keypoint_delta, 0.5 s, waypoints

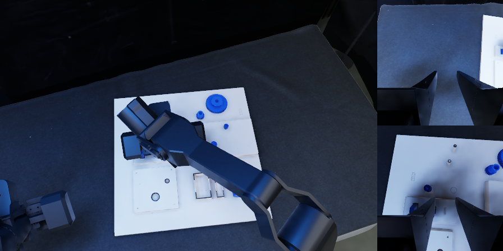R -61 713 317, -9 88 46, 98 1 17, 32. L -308 614 125, -17 83 54, 95 0 30, 32. Camera 771, 0 90 44, 100 0 0

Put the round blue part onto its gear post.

R613518582463482504463482533 L500500500496500499504500502
